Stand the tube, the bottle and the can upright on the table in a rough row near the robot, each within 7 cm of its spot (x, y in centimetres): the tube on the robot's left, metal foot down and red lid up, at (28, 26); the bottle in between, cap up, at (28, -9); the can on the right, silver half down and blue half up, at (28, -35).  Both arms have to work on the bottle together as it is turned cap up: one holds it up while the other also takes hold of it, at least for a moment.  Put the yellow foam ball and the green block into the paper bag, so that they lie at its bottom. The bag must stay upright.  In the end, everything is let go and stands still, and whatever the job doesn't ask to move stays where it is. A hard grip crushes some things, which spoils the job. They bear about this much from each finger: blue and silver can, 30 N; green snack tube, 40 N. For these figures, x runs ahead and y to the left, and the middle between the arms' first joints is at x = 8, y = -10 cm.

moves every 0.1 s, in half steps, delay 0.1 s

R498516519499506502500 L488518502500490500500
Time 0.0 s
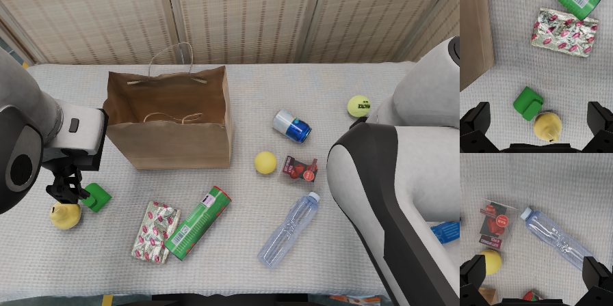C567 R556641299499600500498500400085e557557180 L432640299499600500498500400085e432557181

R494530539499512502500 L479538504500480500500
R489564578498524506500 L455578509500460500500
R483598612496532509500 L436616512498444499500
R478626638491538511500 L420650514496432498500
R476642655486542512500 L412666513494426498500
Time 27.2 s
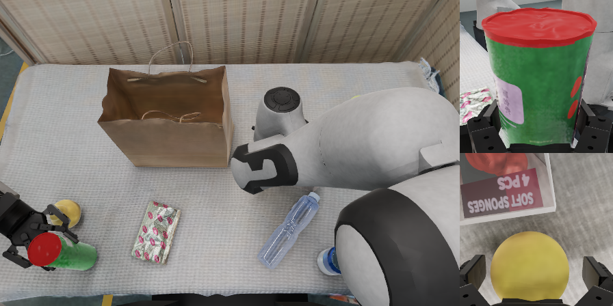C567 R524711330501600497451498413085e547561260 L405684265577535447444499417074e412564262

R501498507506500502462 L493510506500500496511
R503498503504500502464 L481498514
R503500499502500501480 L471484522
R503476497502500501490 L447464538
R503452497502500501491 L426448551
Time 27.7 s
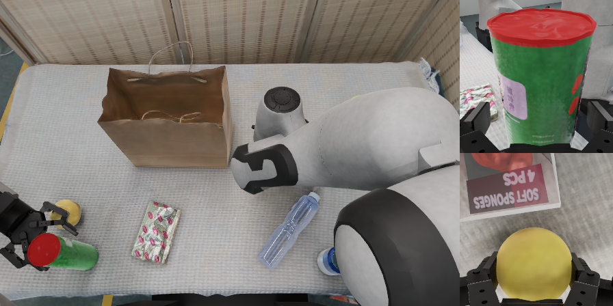C567 R524710331500600499451499413055e547561259 L403685267578534448444500417085e411566264

R499402497502500501492 L425436549
R495354496500500500492 L432432538
R489312491496502500490 L455436520
R479288489493502501490 L472440503495504502500
R468280484492500503490 L486456492494504504500
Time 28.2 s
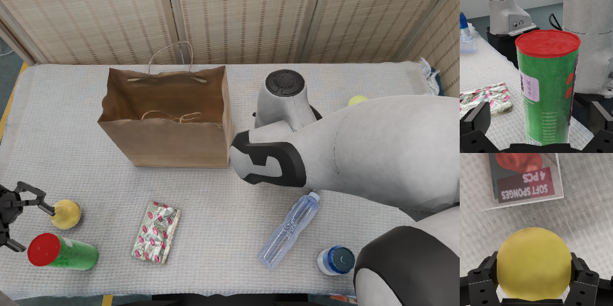C567 R524695334501600500450501413055e549556250 L392676276580534450446503416085e408568265

R462286482492498503490 L493468486494504504500
R462296482491498505490 L494474482493504506500
R461304484490498504490 L494476482493504506500
R461308485490500504490 L496476483493504506500
R460310487490500504490 L495476485495502507500
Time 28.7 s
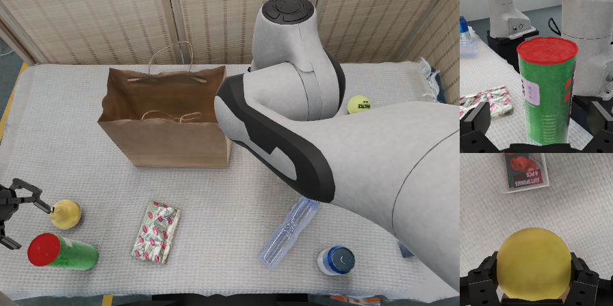C567 R519654335502600498449500414055e552549230 L391674276579533449445503417085e408568265

R453316489489500506490 L497478488496502505500
R444324489489500506490 L499480493
R420352494487500505490 L502486494
R398378500488502503490 L505492498
R363422511486502503490 L508500497
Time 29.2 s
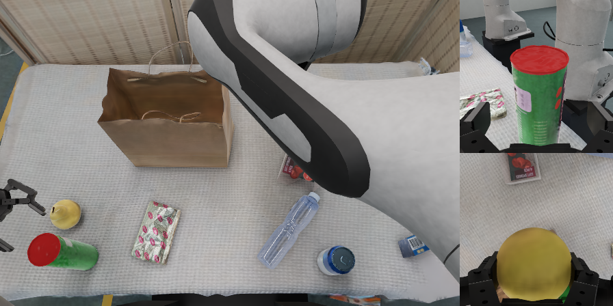C567 R511623336501600497448498415054e551549228 L390670275578534447444500417085e408566263

R336460524485500505490 L508504497
R324506532483500504490 L506506496
R321534537481500503490 L503506497
R343560533482500501490 L500506500
R365570532485498500490 L497506501
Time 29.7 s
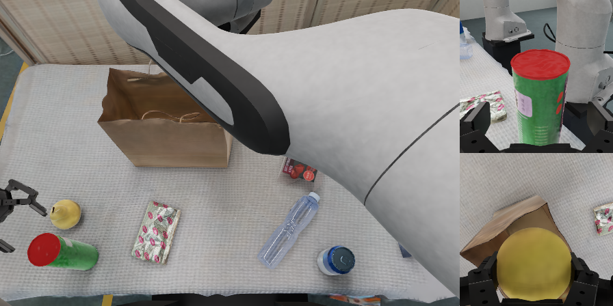C567 R481623341499600493447494416054e544553241 L392670274578533447444500417085e409566263

R401562523487498499490 L497506503
R425550518491498501490 L497506503
R454520511 L497504501
R473498506
R487482499
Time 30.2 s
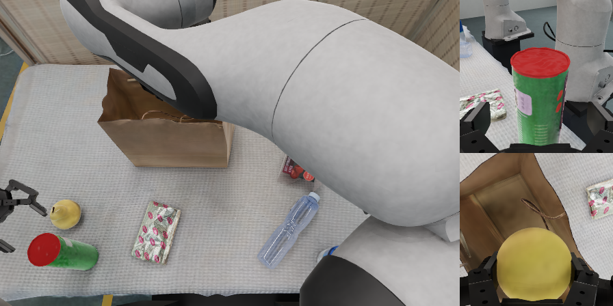C567 R468636345500599488446489416054e537560254 L391671275578534447444500417085e409566263

R491476496
R494478493
R495480491
R496484490
R500488489
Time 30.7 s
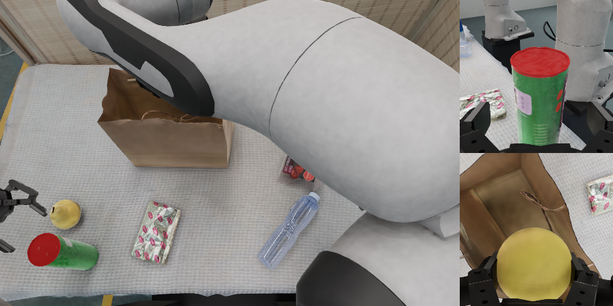C567 R466634345499599489447490416054e537560255 L391671275578534447444500417085e409566263

R505492493
R506498496
R505500498
hold
hold
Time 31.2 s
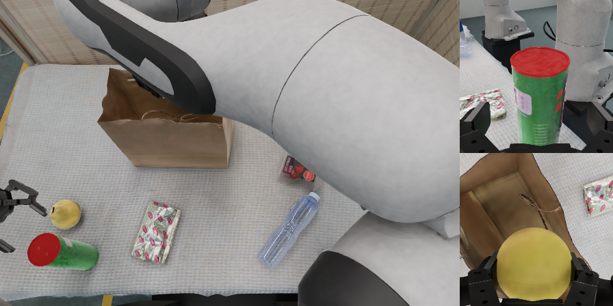C567 R467633345499599487447489416054e537560255 L391671275578534447444500417085e409566263

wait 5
R503526503
R505550504
R506592507
R502628510
R502656510
R501668507
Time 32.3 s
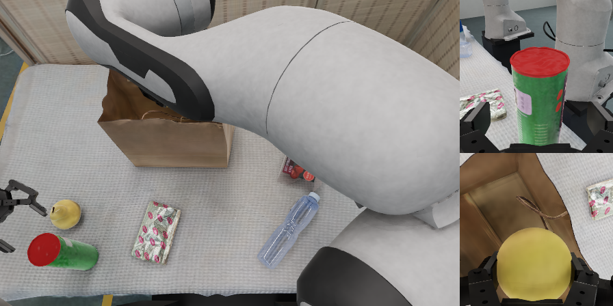C567 R467646344500599486447488416054e537562257 L391671275578534447444500417085e409566263

R501668507
R503664508
R503656508
R502648510
R502632510
